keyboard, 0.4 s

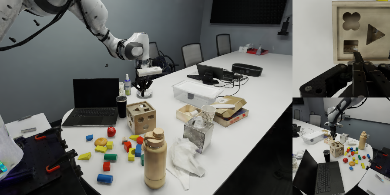R -27 422 911, 0 100 -2, -91 0 -42, 0. Camera 635, -1 44 90, 100 1 0

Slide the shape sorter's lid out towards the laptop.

> f3
